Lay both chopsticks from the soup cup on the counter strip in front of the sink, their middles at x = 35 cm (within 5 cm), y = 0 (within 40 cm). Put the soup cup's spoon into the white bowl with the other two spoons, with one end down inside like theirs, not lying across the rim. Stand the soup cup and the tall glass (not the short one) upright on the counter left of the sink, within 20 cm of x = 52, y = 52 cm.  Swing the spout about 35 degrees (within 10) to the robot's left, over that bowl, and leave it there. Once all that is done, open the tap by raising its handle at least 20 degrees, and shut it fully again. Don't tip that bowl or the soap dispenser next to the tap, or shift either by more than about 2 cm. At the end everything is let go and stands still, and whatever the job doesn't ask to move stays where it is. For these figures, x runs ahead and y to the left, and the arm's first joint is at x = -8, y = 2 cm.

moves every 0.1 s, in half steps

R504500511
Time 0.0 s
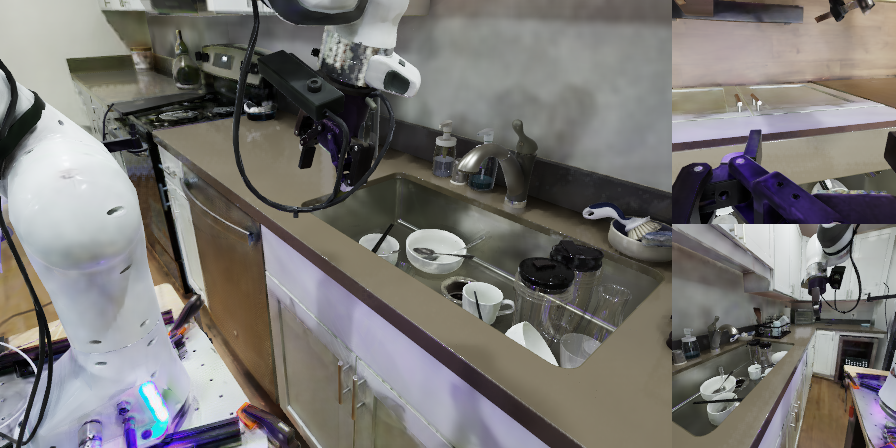C529 R493562394474595515444472578088e406467333

R511502522500500496500
R526504554499500491500
R540506586498500485500
R554508624496502481500
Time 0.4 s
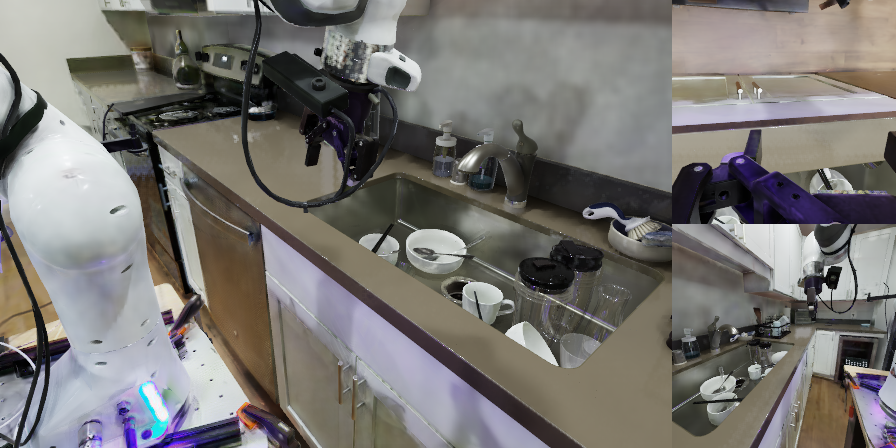C529 R496562401479597515441475577088e409466335

R564510648495504480500
R571512660494504478500
R577516666494504478500
R579516667494504478500
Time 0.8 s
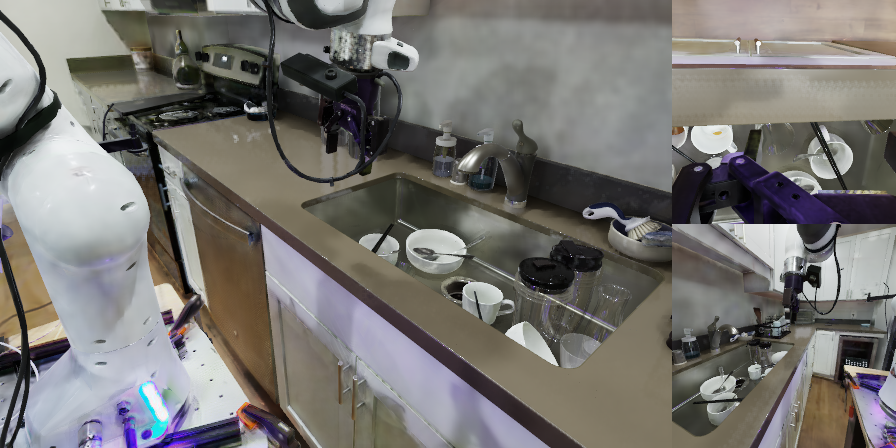C529 R506564423492599513439485578088e419463345

R581516666494504478500
R580516660494504478500
R581516654494504478500
R572514634495504480500
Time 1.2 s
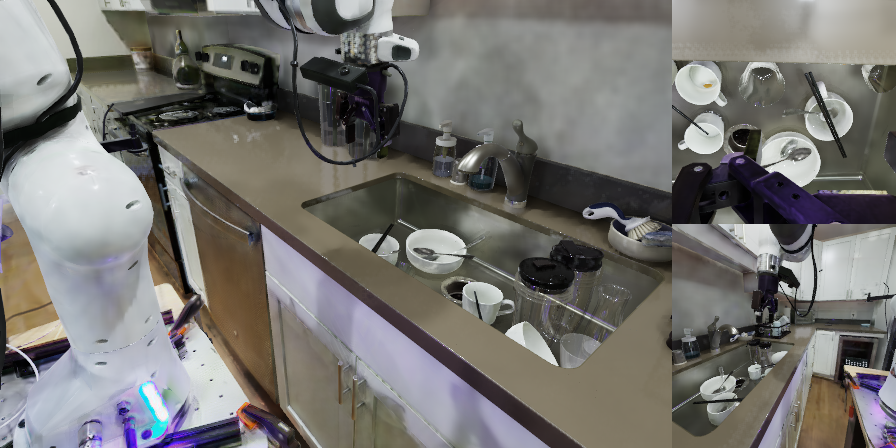C529 R515565446503599511438494578088e432462359

R563512616494504483500
R549508585497504488500
R537504562497504490500
R526502536499504494500
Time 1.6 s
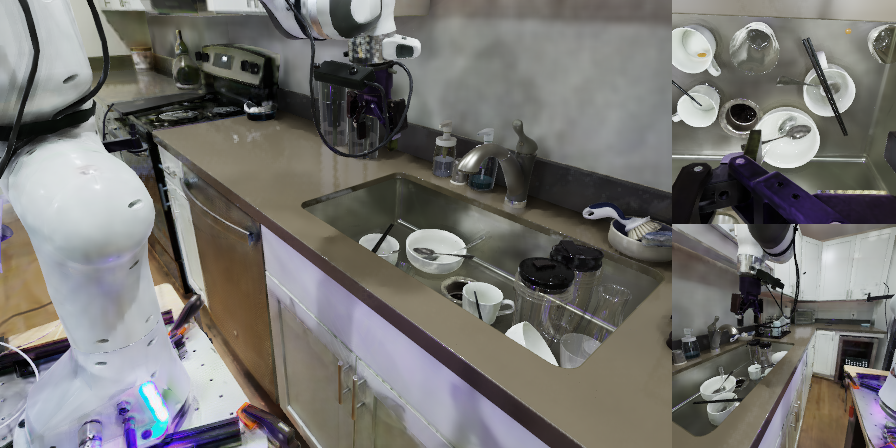C529 R522567458509599509438499578088e439464368

R517500520500504496500
R509498511
R506498506
R505498504
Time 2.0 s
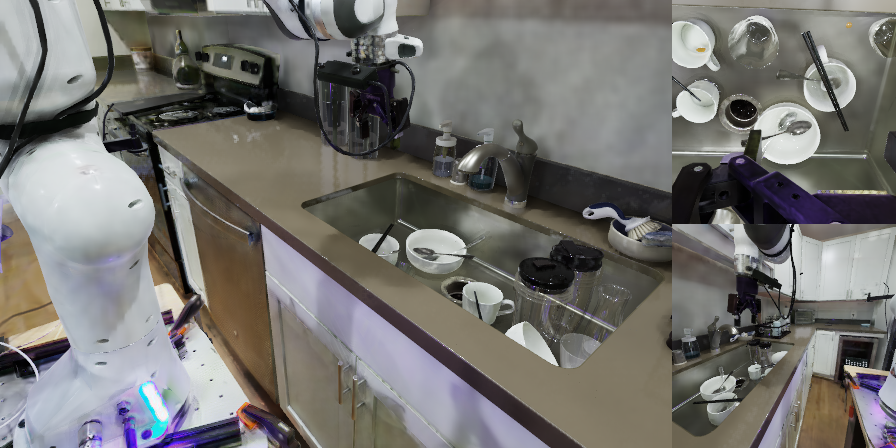C529 R523567460509599509438499579088e441464370

R504498502
hold
hold
hold
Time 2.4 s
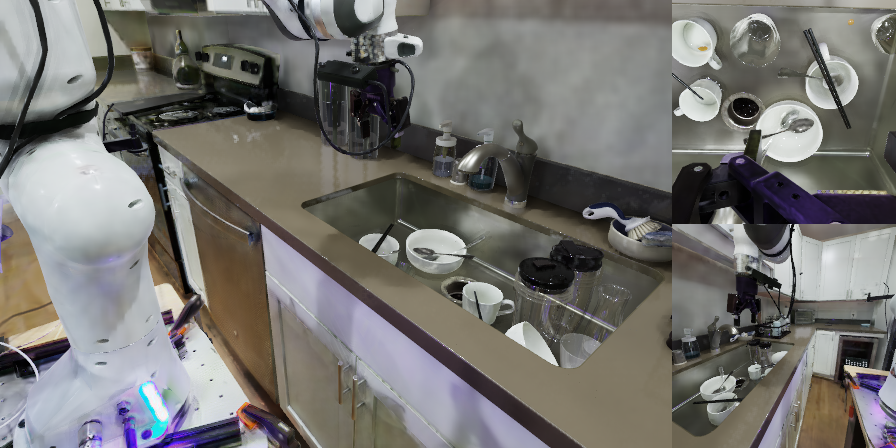C529 R523567460510599509439500579088e441464370

hold
hold
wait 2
R501514506500496500495
R503526512498492501495
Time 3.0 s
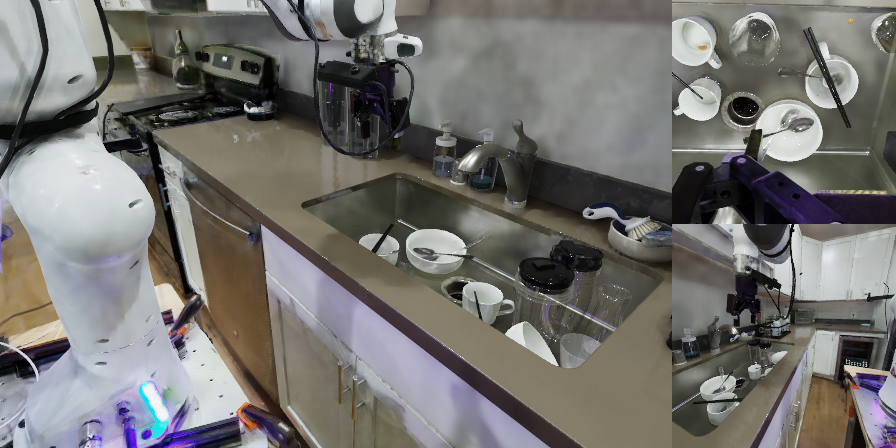C529 R523567461511599509439500579085e441464370

R504564530497484502481
R508596544496476505485
R512632563492466507468
R518656573492460510478
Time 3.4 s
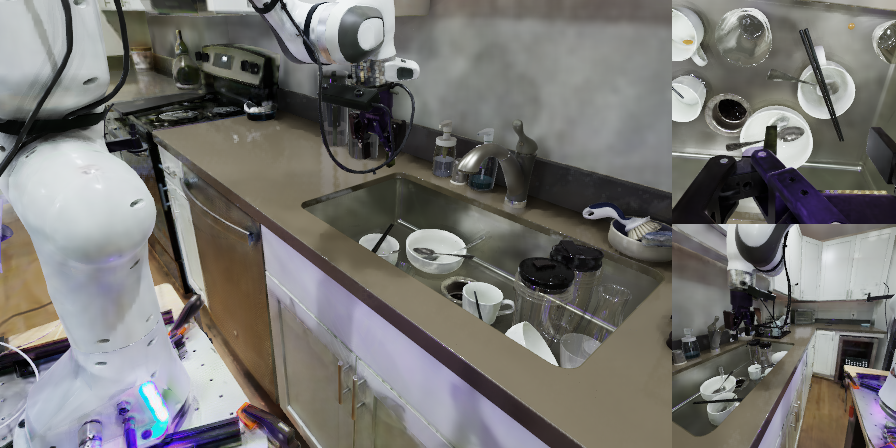C529 R523581466508599507431500573063e448468378

R522670583491458508473
R527674587491456508482
R528672588491456508493
R528666588492456507500
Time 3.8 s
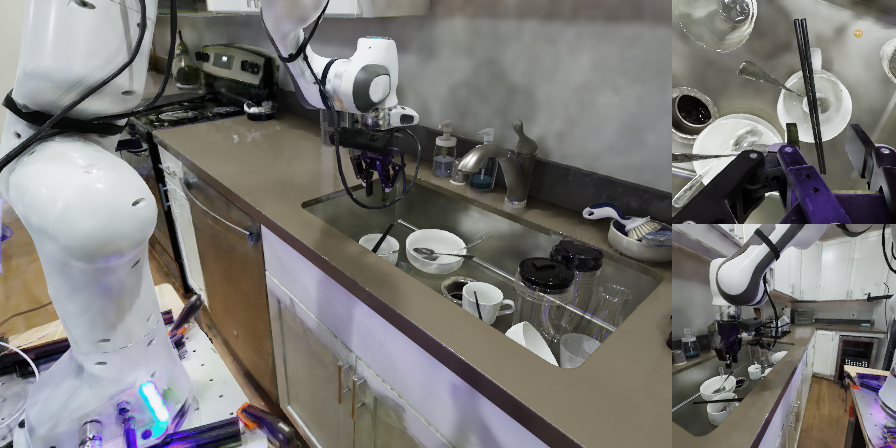C529 R524606477503600503418501558040e461480393

R529644579492462507500
R528624570494466506500
R525588553496474505500
R522558540498480504500
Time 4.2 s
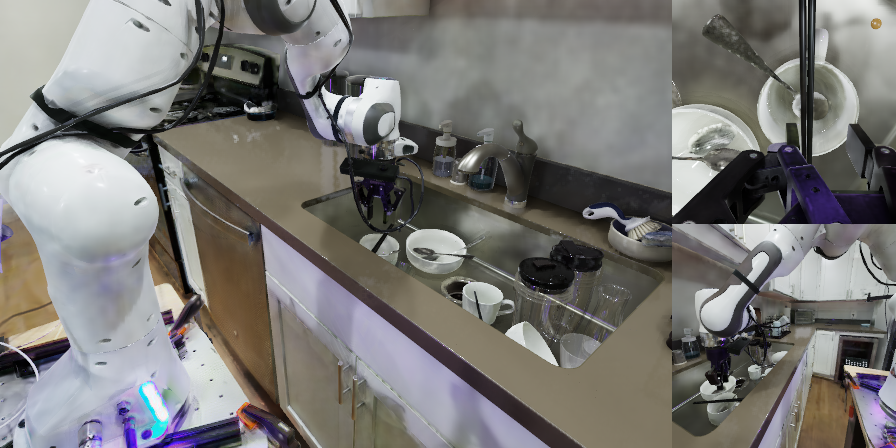C529 R526626487501600501411500546040e470494404

R516528523498486501500
R512508512498490501500
R507496503498492501500
R503494498497492502500
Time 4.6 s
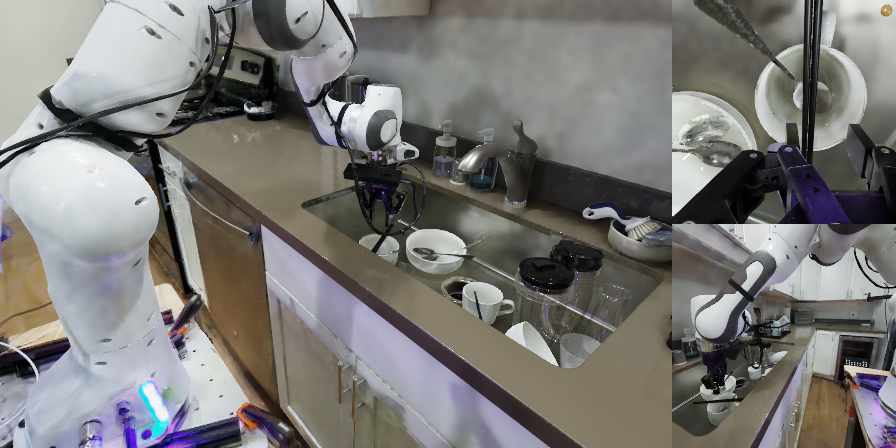C529 R528628490501600501410500543040e471498406

R501494495497494502500
R499496491498494504500
R499498491498496504500
R500498493
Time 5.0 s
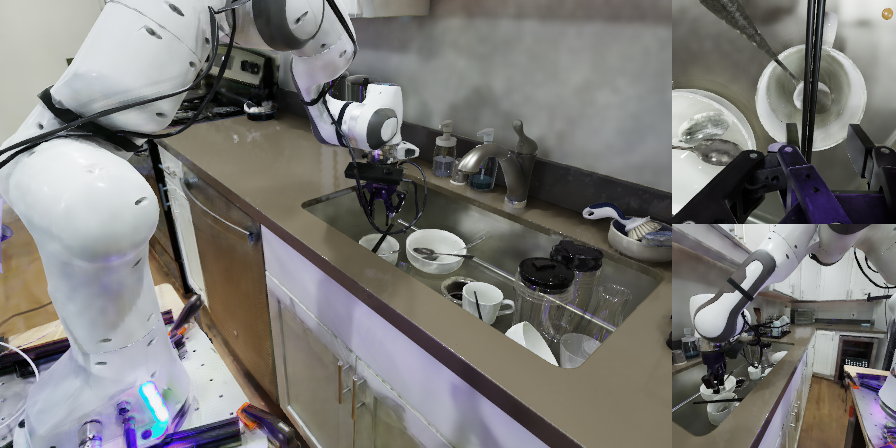C529 R528628489501600500409500541040e471498406

R501498495
R502498496
hold
hold
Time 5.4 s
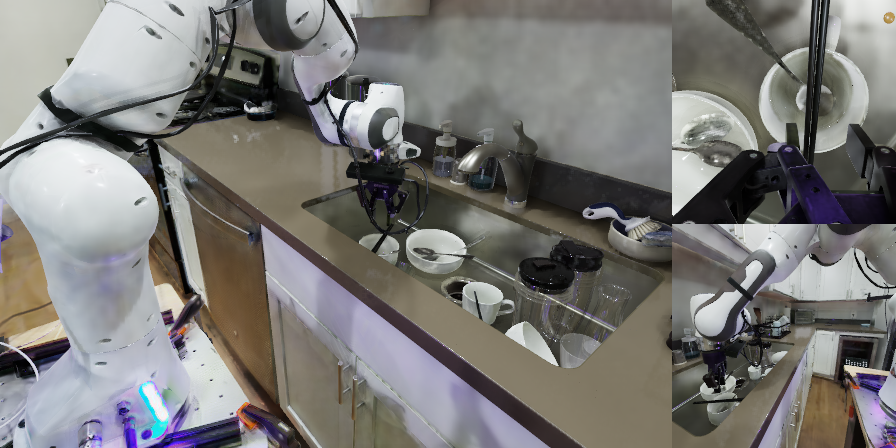C529 R529628489500600500409500541040e472498406

hold
hold
hold
hold
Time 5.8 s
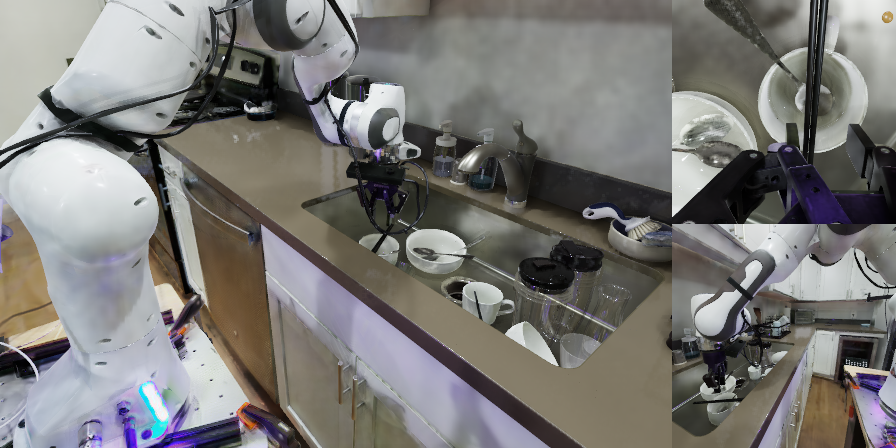C529 R528628489499600500409500541040e472499406

R497512499
R497522499
R496548498500498500500
R499570498502496499500
R501574502
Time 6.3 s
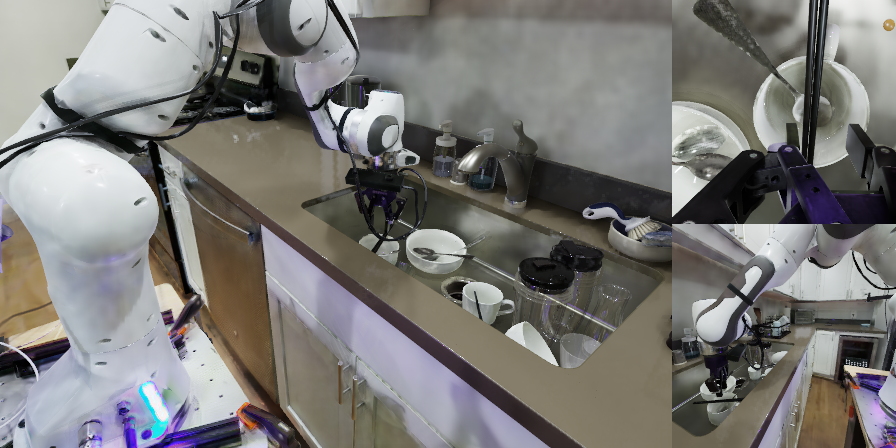C529 R527633487498600499409499540040e473501407

R505572504
R510560505
R514550508501498495500
R515540510501498495500
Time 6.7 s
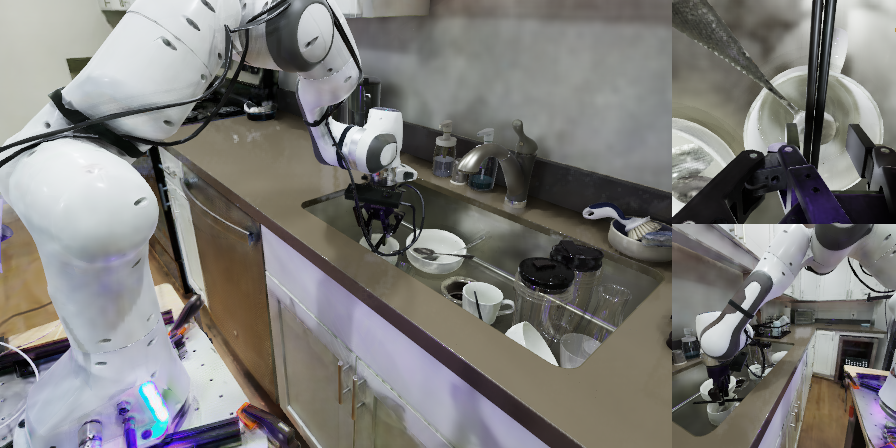C529 R526642487497600499408498540040e474506409

R515534510503498493500
R515524510503498493500
R514516508503498493500
R513510506503498493500
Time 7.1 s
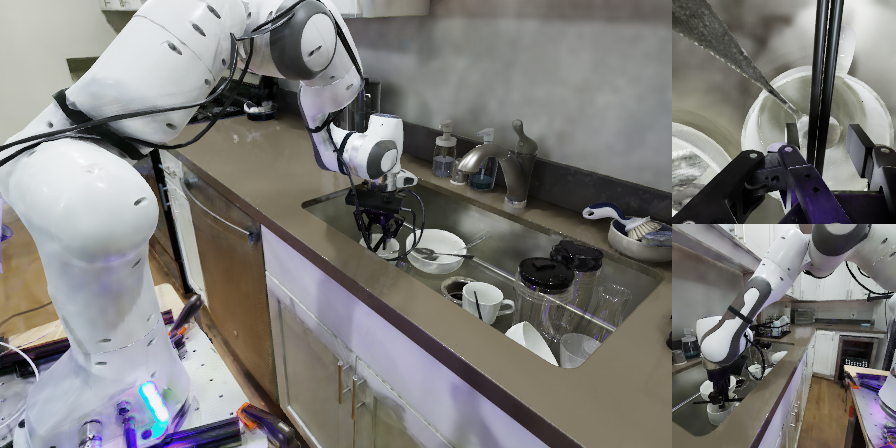C529 R526645487497600499408497540040e475508410

R513506506503498493500
R512504504503498493460
R512504504501500495460
R509506504501500495464
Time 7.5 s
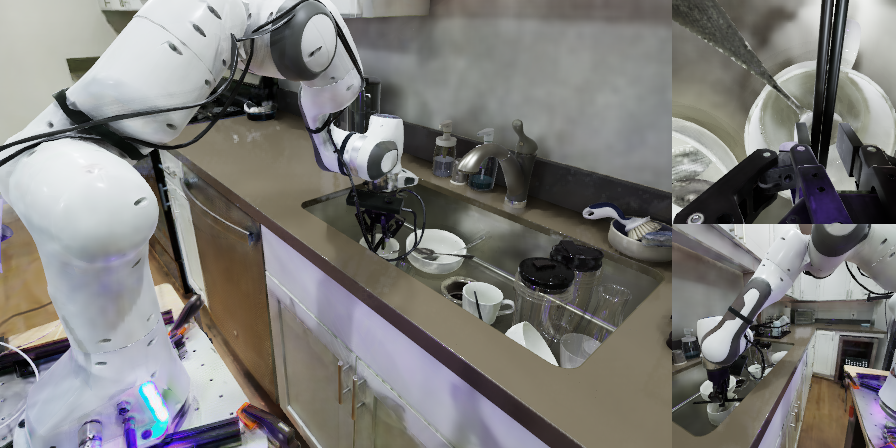C529 R527645488498600500408498540021e475508410

R505504501500498496474
R501504502500500496484
R500502500499500498488
R500502500499502498488
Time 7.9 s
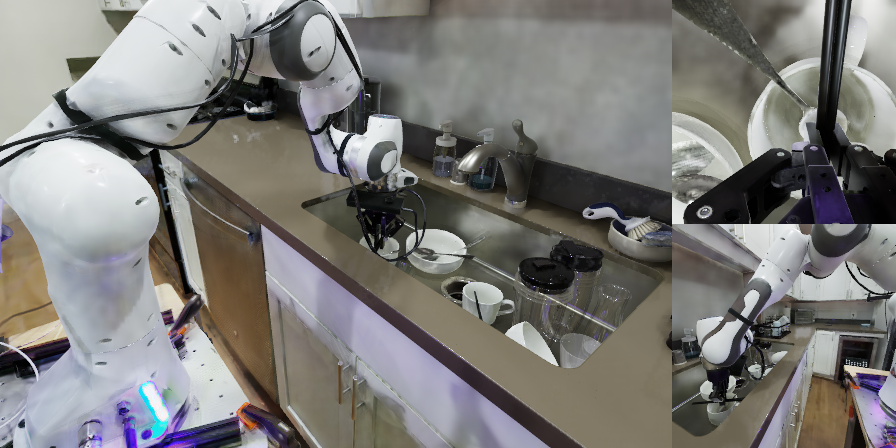C529 R528646488500600500408500539012e475508411

R499502498500502500488
hold
hold
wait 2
R499490498
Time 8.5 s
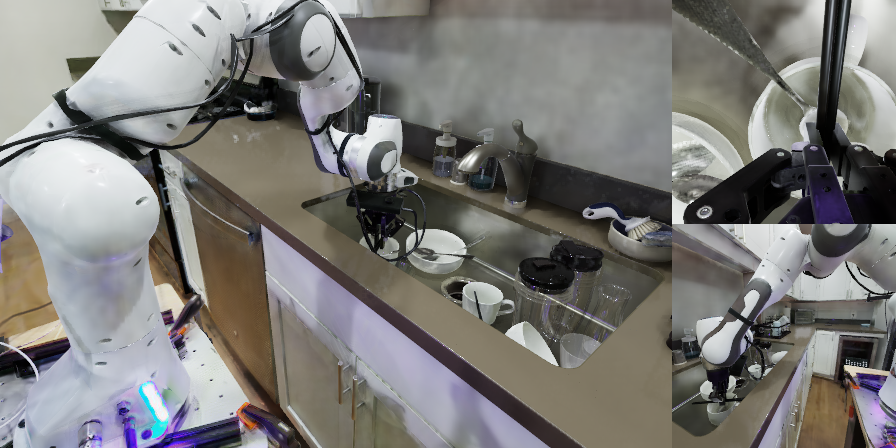C529 R528646488500600500408500539012e475508411

R497476499
R497452499
R497428499
R496396498
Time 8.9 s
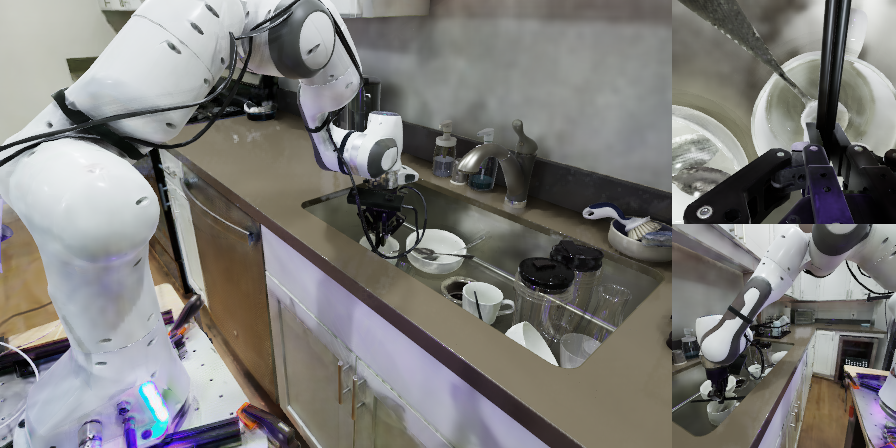C529 R529643489501600501408500539012e474507410

R493374492
R485384486
R480404482496500505490
R473436479496500505490
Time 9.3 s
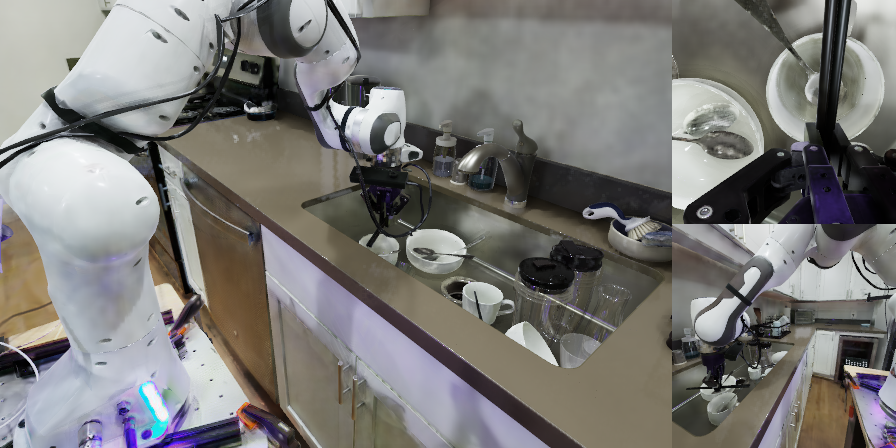C529 R531629491503600502408502539012e472501408

R473462479497500507490
R471476480497500507490
R475480482497500507490
R476478484497500507490
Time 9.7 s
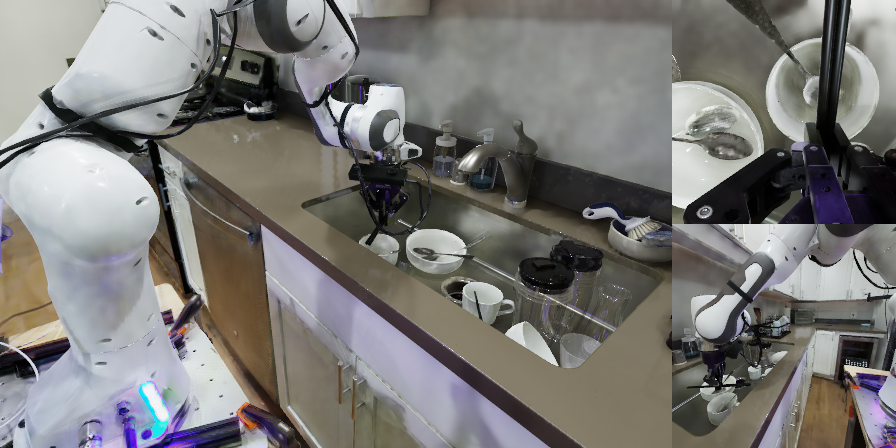C529 R531628490502600501408502539012e471499407

R478476487497500507490
R481476488499500505490
R486482492
R491490493
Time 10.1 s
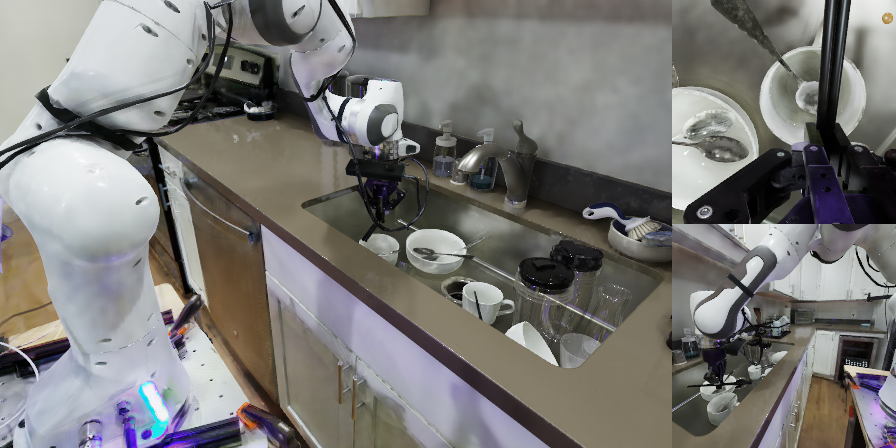C529 R528625488501600500408501540012e470497406

R497498495
R501504497
R503506501
R502504503
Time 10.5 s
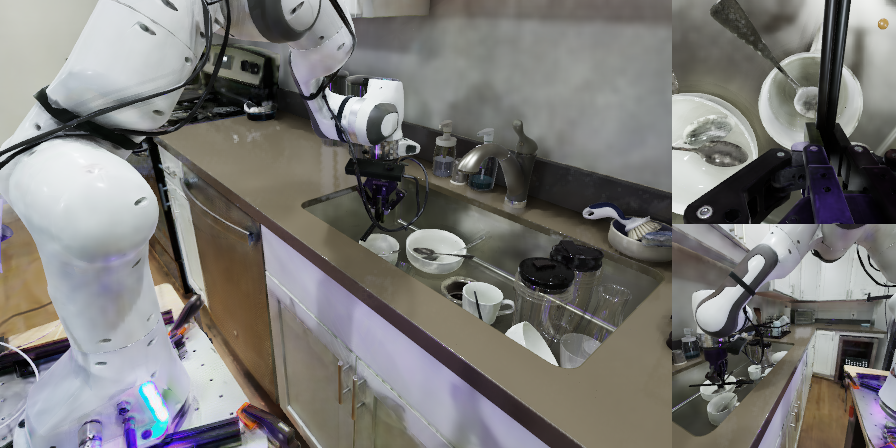C529 R528625487500600500408500540012e470496405

R503502505
R501502506
R503502505
R503502505
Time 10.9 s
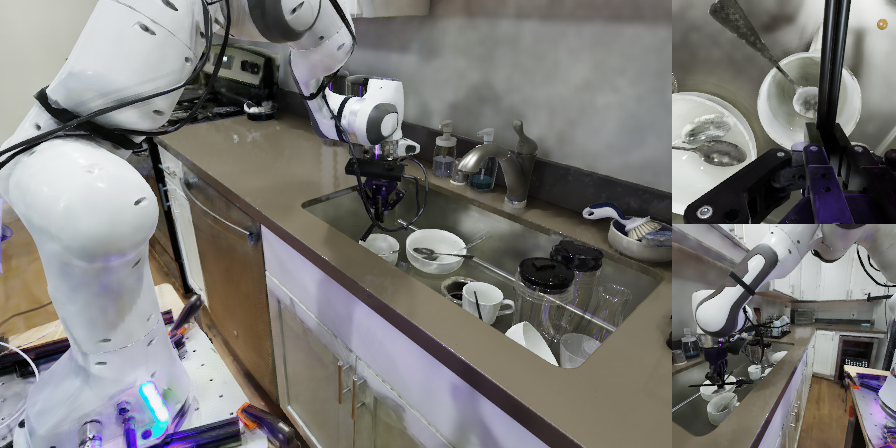C529 R527625487500600500408500540012e470496405

R505502504
R505502504
R503488505502496499490
R502474503505494497490
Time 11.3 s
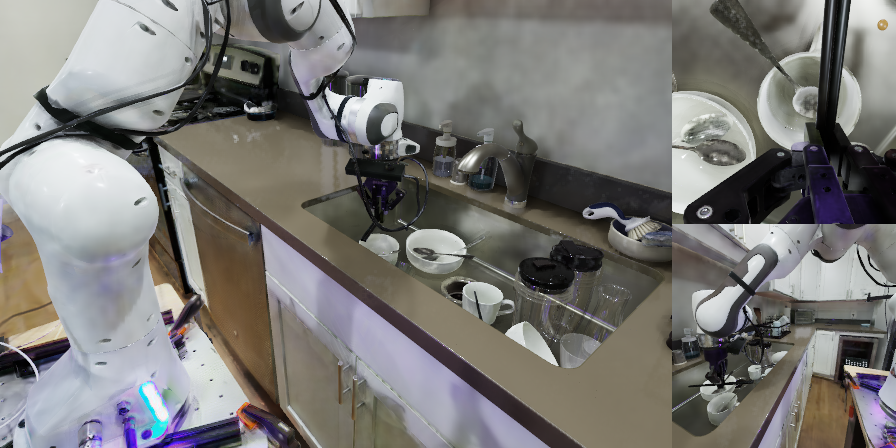C529 R527625488500600500408500538012e470495404

R496456493511488496490
R487440482516482495490
R471436459525472494490
R457436440532462495490
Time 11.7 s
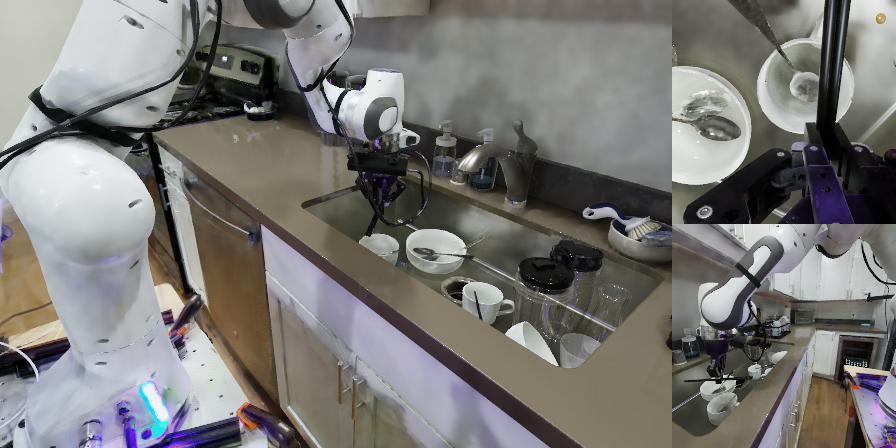C529 R527618488501600510404498528012e470490399

R434438406541450494490
R421442389545446494490
R431454392534456491490
R435458392532460490490
